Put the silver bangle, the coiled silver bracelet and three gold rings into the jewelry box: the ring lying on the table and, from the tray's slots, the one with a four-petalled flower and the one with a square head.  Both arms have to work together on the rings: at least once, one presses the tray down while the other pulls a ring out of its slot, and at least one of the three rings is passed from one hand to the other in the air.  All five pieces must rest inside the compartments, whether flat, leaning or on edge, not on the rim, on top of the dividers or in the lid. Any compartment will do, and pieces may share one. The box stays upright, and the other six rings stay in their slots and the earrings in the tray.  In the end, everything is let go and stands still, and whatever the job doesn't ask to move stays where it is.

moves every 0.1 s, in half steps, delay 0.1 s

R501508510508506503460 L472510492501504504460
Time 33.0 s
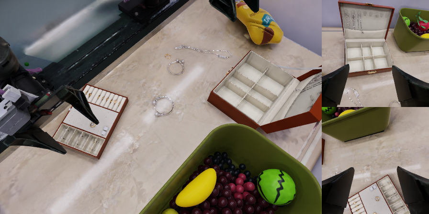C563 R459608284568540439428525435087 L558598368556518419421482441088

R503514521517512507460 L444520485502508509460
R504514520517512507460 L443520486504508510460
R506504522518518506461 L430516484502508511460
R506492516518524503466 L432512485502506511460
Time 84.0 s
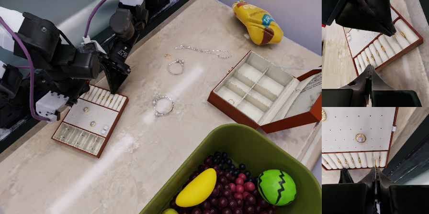C563 R442645334497600500406497534001 L460647335454541421448560561000

R506486498 L498484489
R500494497 L498480486
L498474483
L497470481
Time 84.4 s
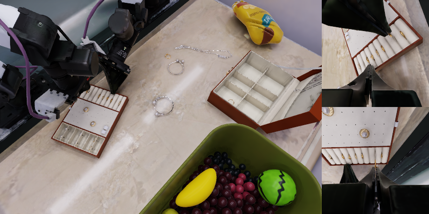C563 R443643334499600500406499534001 L460647335454544422448558563000

L499468480
L499468480493498501500
L497468481493498501500
L497468481490498501500
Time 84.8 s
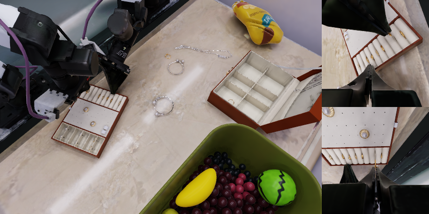C563 R443642334499600500406499534001 L460647335454546424448556565000

L499466480490498501500
L499468480489498502500
L499468480489498502500
L497468481489498502500
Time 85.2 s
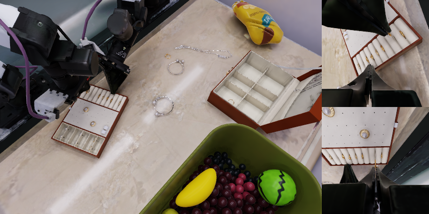C563 R443642334499600500406499534001 L460647335455547424449556565000

L497468481489498502500
L498472483490498501500
L498472483489498502500
L498474483489498502500
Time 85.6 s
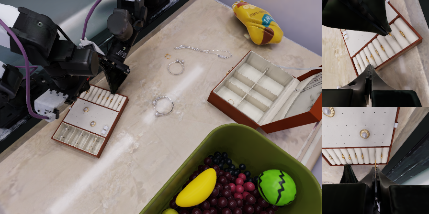C563 R443642334499600500406499534001 L460647335455547424448555565000

L497474484489498502500
L497474484489500502500
L497474484489500502500
L495474485489500502500
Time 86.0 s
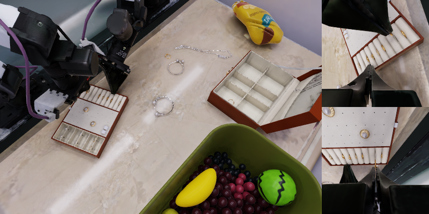C563 R443642334499600500406499534001 L461647335456548424448555565000

L495474485489502502500
L494476487489502502500
L494476487490502501500
L494478487490502501500
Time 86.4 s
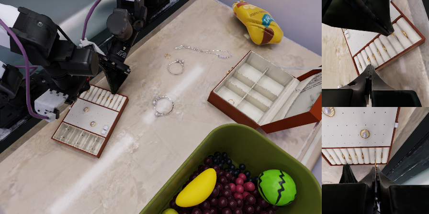C563 R443642334499600500406499534001 L461647334456547423447556564000

L495482491493502501500
L498486494
L497492497
L497496500
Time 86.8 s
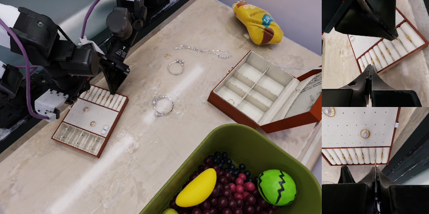C563 R443643334499600500406499534001 L461645333456544422447557562000

hold
hold
hold
R500494500502492493500 L504484502505500509500
R503488500503482485500 L508468503510496518500
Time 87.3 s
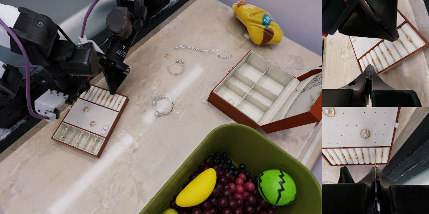C563 R443643334499600500406499535001 L461644333456543421447558562000

R517482501505470475500 L535462512518494530500
R528480502504458468500 L564470522523490539500
R521490506504464478500 L558500524526492533500
R529498509506460476500 L557520535533494535500
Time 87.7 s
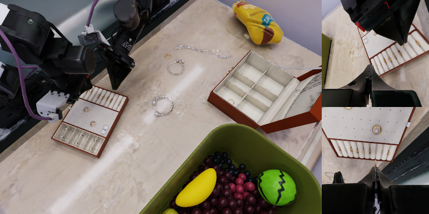C563 R447639333510599500404510526001 L467634331454537419438552559000

R538500510506456474500 L552532545538498538500
R532500509507462478500 L538530544533500532500
R540502510505458475500 L548520540531496536534
R547500512505454472500 L541518541533496541534
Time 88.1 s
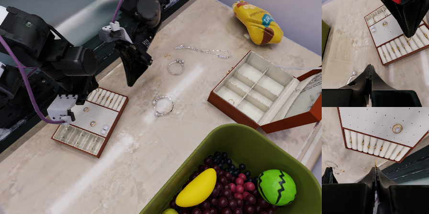C563 R452638333521598503403520512001 L477633333453537420429538559003

R560498511507450465500 L548518543536496548528
R569492509507446462500 L561514543537492552500
R573488511506444458500 L547508536533496548500
R574484512506442455500 L529506533529500543500
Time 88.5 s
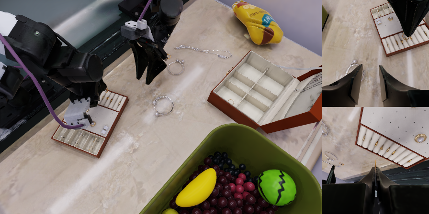C563 R459639333530595510405530495001 L488632337451536421420519558034

R577476513506442449500 L504510529525504532500
R577472510506442449500 L491518526521504524500
R574472510505442448500 L486522523517504517500
R576470511505442448500 L489520520516502513500
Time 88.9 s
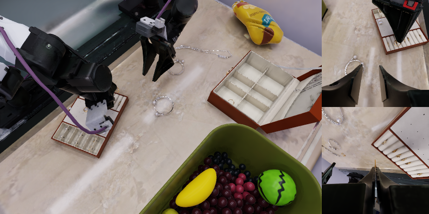C563 R468639333541589520414545477001 L491630338448534422419507558034

R573470514505440445500 L492522518515502511500
R569470512505444448500 L493522517515502511500
R554470511503454455500 L495518515512502508500
R547470512503458458500 L496516511508500506500
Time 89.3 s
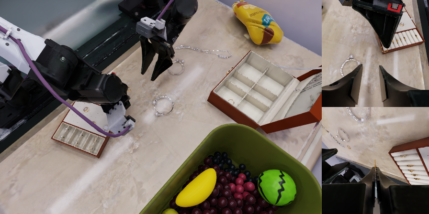C563 R476639333549581533429559462001 L490631340446535424419502559034

R540470513504462462500 L500512506505500503500
R539474511504464465500 L500510503
R535476510504468468500 L501510502
R529476509504472470500 L501508502
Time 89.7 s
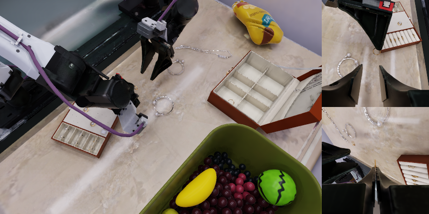C563 R481638333553575540441567455001 L489632341445536425419499559034

R528476511504474470500 L501508502
R528476508504474470500 L501508502
R528476508502474472500 L500508500
R524478506502478475500 L500508500
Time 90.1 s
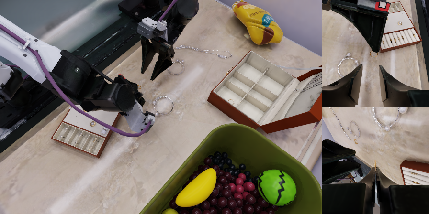C563 R484637334554571545449571451001 L490632341445536425419499559034

R518478508502482477500 L498504501
R512480508503486482500
R509480508503488482500
R509482508503488485500
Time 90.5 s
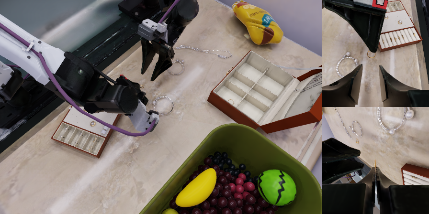C563 R485637334555569547453572449001 L490633341445536425419498559034

R511482506503488485500
R508484506502490487500
R507488505502494490500
R504492502500496494500
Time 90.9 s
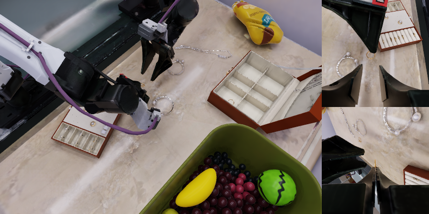C563 R486635334556566550459575448001 L490633341445536425419498559034

hold
hold
hold
hold
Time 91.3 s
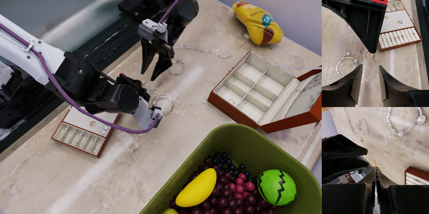C563 R486634335557564551462576448001 L490633341445536425419498559034

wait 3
L498500491
R497504500 L491504484
R497504500 L491506481
L494508481
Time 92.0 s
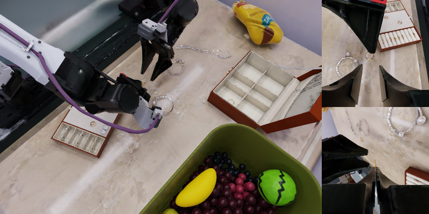C563 R487634335557564551462576448001 L489633341444536425419499559034

L497512481
L500510482
L499508480
L499508477
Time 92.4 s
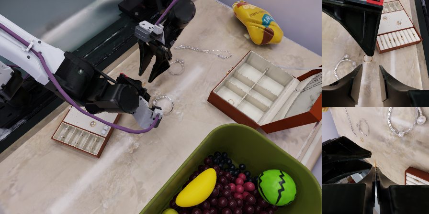C563 R487634335557564551462576448001 L488634340444536426420500560034

L500508476
L499508474503494500500
L499504472
L499500469
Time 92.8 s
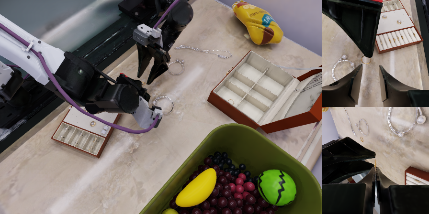C563 R487634335557564551462576448001 L486636339444537426420499560034

L501498467
L501496467
L502494469
L503494473
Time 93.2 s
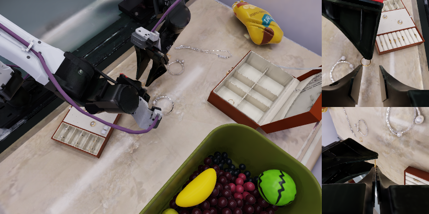C563 R486634334557565551461576448001 L485637338444538426420499560034

L505492475
L504492478
L504492478
L504492478
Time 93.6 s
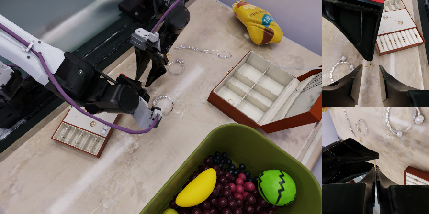C563 R486634334557565551461576448001 L485637337444537426420499559034

L504494480
L504496489
L505500496
hold
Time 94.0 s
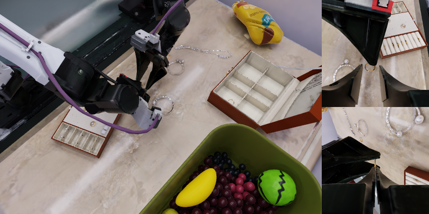C563 R486634334557565551461576448001 L486636335445537425419499558034

hold
hold
L500500500500500500495
L500500500500500500495
L500500500500500500492
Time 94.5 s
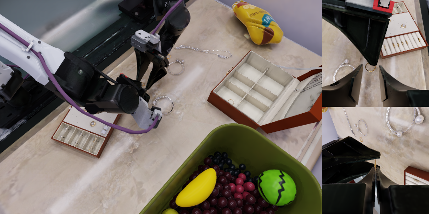C563 R486634334557565551461576448001 L486636335446537425419499558031

L500500500500500500492
L500500500500500500492
L500500500500500500492
L500500500500500500492
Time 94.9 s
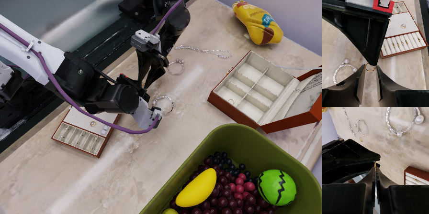C563 R486634334557565551461576448001 L486636335446537425419499558021

L500500500500500500492
L500500500500500500492
L500500500500500500495
L500500500500500500506
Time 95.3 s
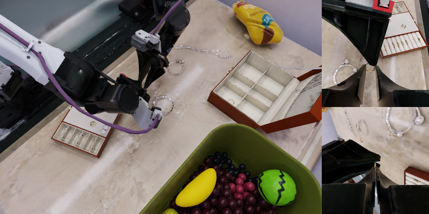C563 R487634334557565551461576448001 L486636335446537425419499558020

hold
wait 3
R498500501500500500514
R498500501500500500512
R498500501500500500510
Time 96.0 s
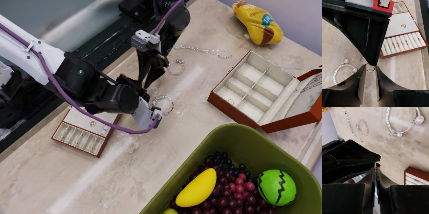C563 R486634334557565551461576448007 L486636335446537425419499558020

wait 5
R481480484500502500500
R463462469
R464462473
R442464473500504500500 L505488506504494502500
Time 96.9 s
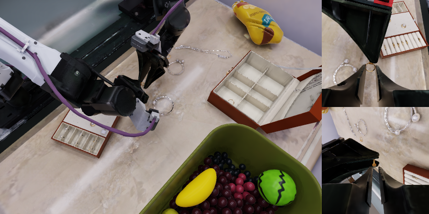C563 R485633332558564550459576449012 L486636335446537425419499558020

R426474482500502500500 L511476509507486502500
R412482487500502503500 L515468514511480501500
R406484483498504501527 L533462519514472501500
R406488483498506501527 L552466524517468501500
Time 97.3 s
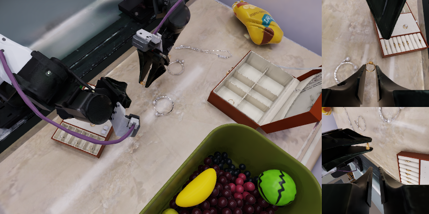C563 R475628327561564547457576452016 L487634335450539423416497554020

R406494489501504502520 L561478524521466503500
R415498494501504502500 L580494528524462503500
R428498496501502502500 L591502532527460503500
R439500503 L587504533525464502500
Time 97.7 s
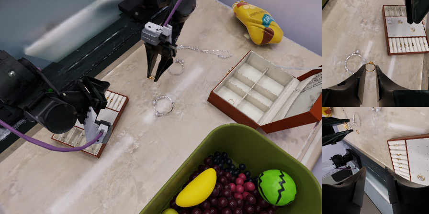C563 R463627323565564542454576454039 L495630337461544419409494540020

R459498504 L588502532524464503500
R472500508501494502500 L590500533524464503500
R484500512501494502500 L583500532521466503500
R488500510 L585498535524464503500
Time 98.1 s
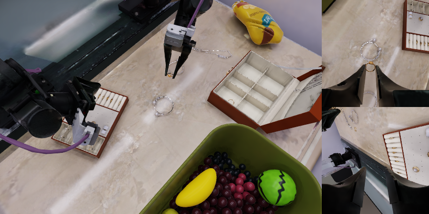C563 R458627323565564541454576455039 L509631340475552418403489522020

R489498509 L585500535524464503500
R491498508 L580500534524466503500
R492500507 L585506537524464503500
R495500504 L587514539526464506500
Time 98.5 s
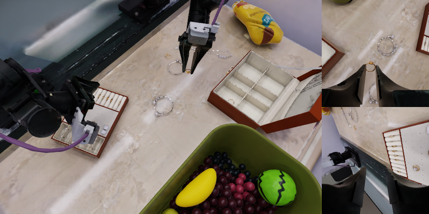C563 R457627323564564542454576455039 L522629343489558419401488505020

L578520538526466506500
L584524539529464506500
L582526543531464508500
L577524540528466508500
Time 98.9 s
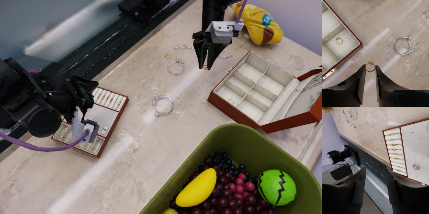C563 R456627324564564543454576454039 L535629345502564423401488488020

L582524543528464508500
L583524544528462508500
L576522542528466508500
L580522544528464508500
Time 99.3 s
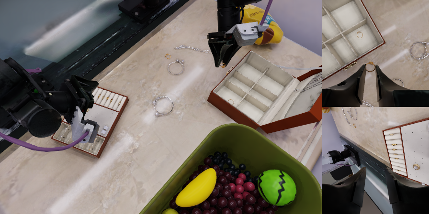C563 R456627324564564543454576454039 L548629348513571431405489470020

L580522544529462509500
L572524543528464508500
L575534544531462508500
L573544545532458509500
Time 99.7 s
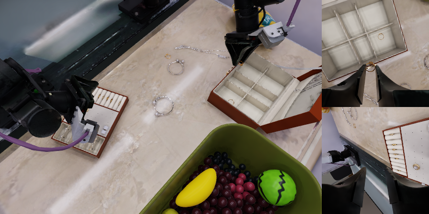C563 R456627324564564543454576454039 L561630351523577440412491454020

L558540540528464508500
L553556536525468507500
L544566533522472507500
L546568526521474506500
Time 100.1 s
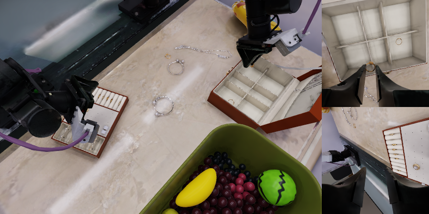C563 R456627324564564543454576454039 L571635353530583452420495441020

L541564523518476506500
L531556521515480505500
L523542517511484504500
L519534516510486502500
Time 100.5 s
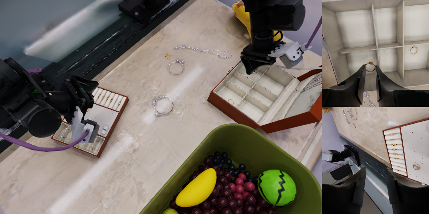C563 R456627324564564543454576454039 L576644353532586461425497433020

L516532515508488501500
L515530514508490501500
L515526511506490500500
L513518509506492500500
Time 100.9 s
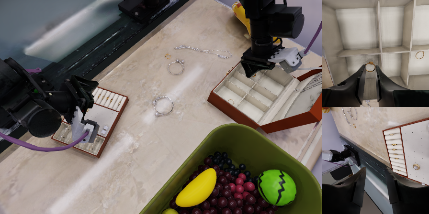C563 R456627324564564543454576454039 L577648353532588464428498431020

L512518508504494499500
L514518507504494499500
L512520508
L509518508
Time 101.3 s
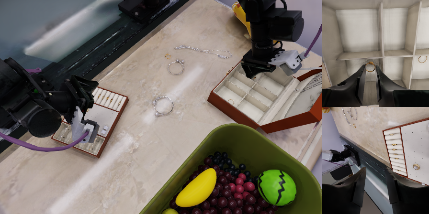C563 R456627324564564543454576454039 L578650353533588465429499430020

L508514509
L506508510
L508506509
L506506510
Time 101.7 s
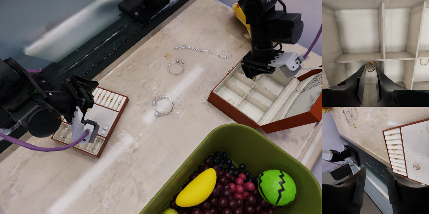C563 R457627324564564543454576454039 L579651353533588466429499429020

L506506510
L504506510
L505506509
L504504507
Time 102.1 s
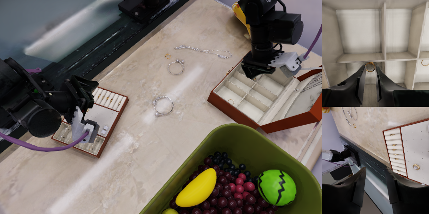C563 R457627324564564543454576454039 L579652353534588467430500429020

L502502506
hold
hold
hold
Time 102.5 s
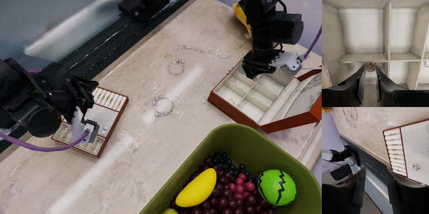C563 R457627324564564543454576454039 L580652354534588467431500428020

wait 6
L496500501
L496500501500502500514
L497500500500502500510
L497500500500502500508
hold
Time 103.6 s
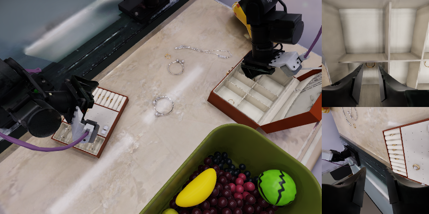C563 R457627324564564543454576454039 L580652354534588467431500428031

hold
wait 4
L497468503501502502500
L494434505504502505500
L474398512509506508500
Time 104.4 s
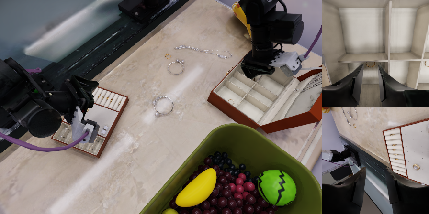C563 R457627324564564543454576454039 L579652355533589468431500428030

L458368515509508508500
L427392526512510511500
L405422537515512511500
L394452539516512513500
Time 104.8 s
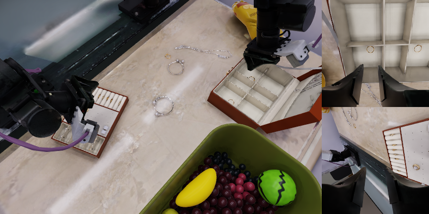C563 R457627324564564543454576454039 L575639356529591472429501429030

L389486543517512514500
L393506548519510516500
L399514548516508513500
L429504535511504506500
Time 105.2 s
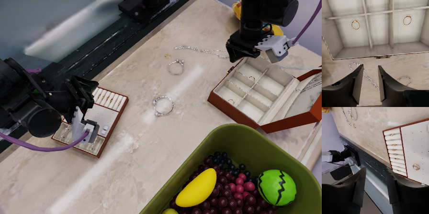C563 R457627324564564543454576454039 L560636361521595477424501435030

L431498530508502506500
L430496529507500505500
L414502535511502506500
L433500529508500506500
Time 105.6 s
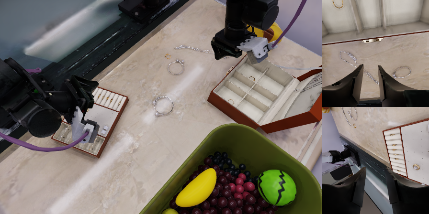C563 R457627324564564543454576454039 L549638365516597481422501438030

L431498528508502506500
L430504532508500506500
L413510543512500508500
L430504532510500505500
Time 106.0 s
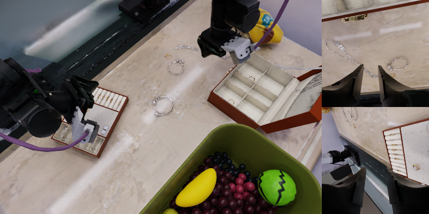C563 R457627324564564543454576454039 L539640368512598485420501440030

L430502529508500506500
L428504533511500506500
L415510545513500509500
L434506536511498506500
